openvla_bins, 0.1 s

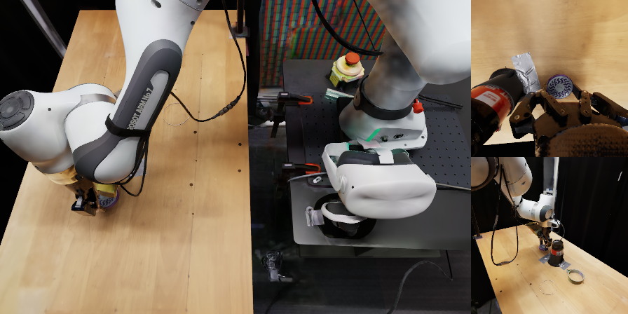R -322 95 740, 2 48 88, -6 88 -48, 66. Camera 729, 0 -45 -89

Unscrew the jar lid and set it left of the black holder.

128 129 130 128 128 128 95
